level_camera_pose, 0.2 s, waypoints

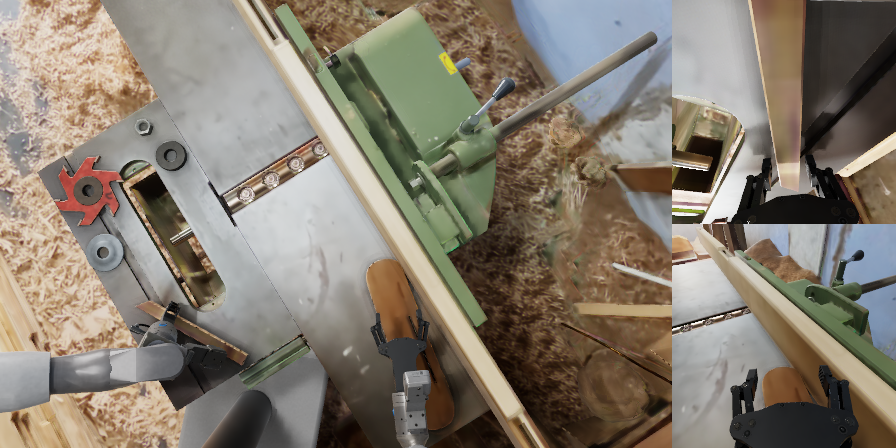R 117 989 -103, -8 27 96, 100 -2 9, 72. L -377 1126 -119, -27 95 15, -47 0 -88, 40. Camera 1144, 0 100 8, 100 0 0
R529747224492527596600498509072 L406781220473595515453500412040

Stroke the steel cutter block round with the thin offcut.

L406780220473595515453500412045
